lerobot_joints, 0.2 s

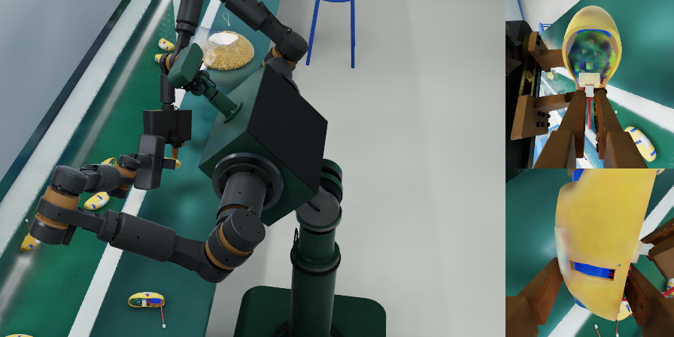R joints 79 79 137 116 134 -19 104, 439 -75 159, -7 50 -87, 65 68 34, 36. L joints -79 75 36 -122 0 1 -17, 448 -38 185, -1 -80 -60, 3 60 -80, 5. Base. Camera -48 1417 1331, 13 -78 -61, -99 -16 0
{"right_j1.pos": 79.0, "right_j2.pos": 79.4, "right_j3.pos": 136.8, "right_j4.pos": 115.8, "right_j5.pos": 134.1, "right_j6.pos": -19.0, "right_j7.pos": 103.8, "right_grip.pos": 50, "left_j1.pos": -78.5, "left_j2.pos": 75.4, "left_j3.pos": 35.7, "left_j4.pos": -122.2, "left_j5.pos": 0.2, "left_j6.pos": 0.7, "left_j7.pos": -17.0, "left_grip.pos": 7, "forward.pos": 0.0, "left.pos": 0.0, "turn_left.pos": 0.0}

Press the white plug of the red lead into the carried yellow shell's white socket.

{"right_j1.pos": 79.0, "right_j2.pos": 79.4, "right_j3.pos": 136.8, "right_j4.pos": 115.9, "right_j5.pos": 134.1, "right_j6.pos": -19.0, "right_j7.pos": 103.8, "right_grip.pos": 41, "left_j1.pos": -78.5, "left_j2.pos": 75.5, "left_j3.pos": 35.7, "left_j4.pos": -122.3, "left_j5.pos": 0.2, "left_j6.pos": 0.9, "left_j7.pos": -17.0, "left_grip.pos": 3, "forward.pos": 0.0, "left.pos": 0.0, "turn_left.pos": 0.0}
